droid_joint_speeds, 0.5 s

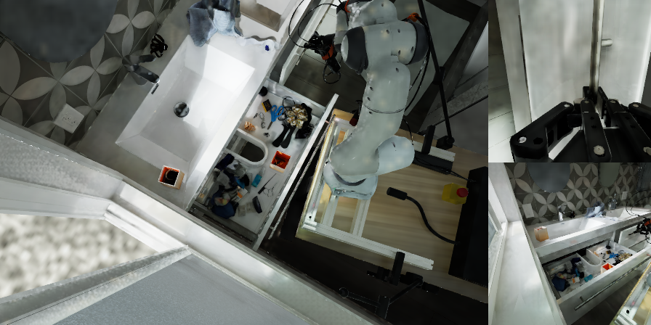R joints -64 37 -7 -118 94 137 -52, 302 -535 -117, 72 -10 -69, 68 -12 72, 11. Camera 303 345 1194, 7 -20 -98, -94 -33 0

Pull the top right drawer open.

[-0.15, -0.07, -0.13, -0.16, -0.13, -0.16, -0.14, 1.00]
